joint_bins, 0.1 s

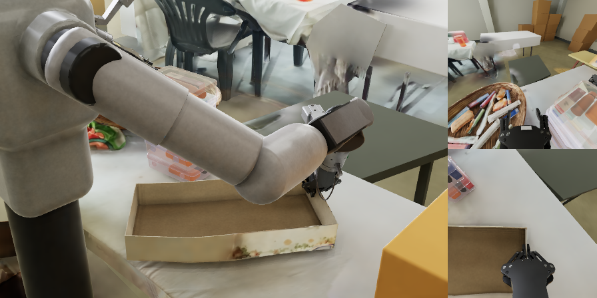R joints 48 36 -58 -60 14 34 52, 538 -192 54, 21 38 -90, 86 -51 -1, 2. L joints 9 19 -21 -117 1 54 -42, 462 324 213, 78 -22 -58, -26 -96 2, 70. Camera -326 -899 818, 55 66 -51, 76 -64 0

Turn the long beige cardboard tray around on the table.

133 121 124 139 125 119 133 0 128 128 128 128 128 128 128 255
